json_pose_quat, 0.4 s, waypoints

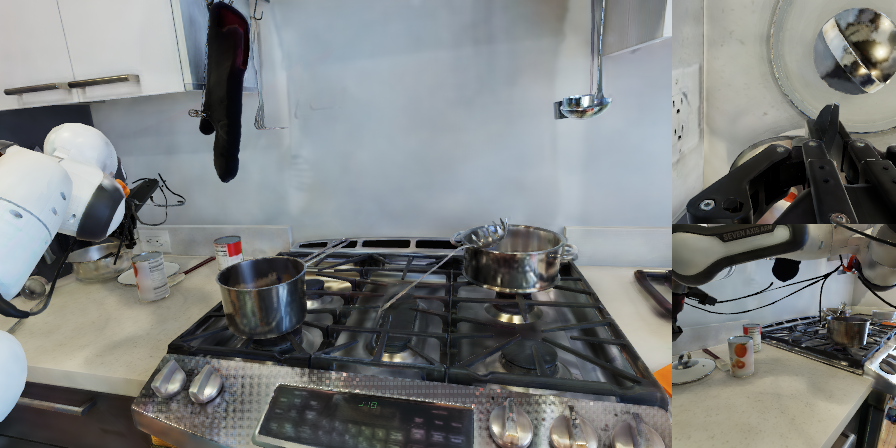R 667 -547 102, 25 -27 -93, -47 80 -36, 13. Camera -563 1 428, 61 -75 -26, -79 -61 -8
{"arm": {"position": [0.667, -0.547, 0.102], "rotation": [0.086, -0.266, 0.946, -0.165], "gripper": 0.013}}

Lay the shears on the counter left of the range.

{"arm": {"position": [0.635, -0.473, 0.130], "rotation": [0.152, -0.001, 0.973, -0.177], "gripper": 0.000}}
